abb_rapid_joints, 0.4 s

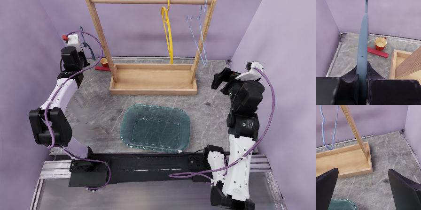R joints -13 40 64 -31 -6 13, 253 -331 393, 99 -10 -11, -13 -97 -22, 87. L joints 2 90 74 2 -9 -2, 501 348 284, 95 18 -24, 18 -98 -1, 6. Camera -195 -33 940, 51 -2 -86, -3 -100 1
T_ROB_R: MoveAbsJ [-13.0,40.2,64.4,-30.8,-6.3,12.9], vmax, fine, tool0;
T_ROB_R: g_MoveTo 87.2;
T_ROB_L: MoveAbsJ [2.1,90.5,73.9,2.4,-8.7,-1.8], vmax, fine, tool0;
T_ROB_L: g_MoveTo 5.9;

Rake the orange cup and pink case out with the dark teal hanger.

T_ROB_L: MoveAbsJ [2.4,90.0,73.9,4.9,-5.1,-1.8], vmax, fine, tool0;
T_ROB_L: g_MoveTo 0.0;
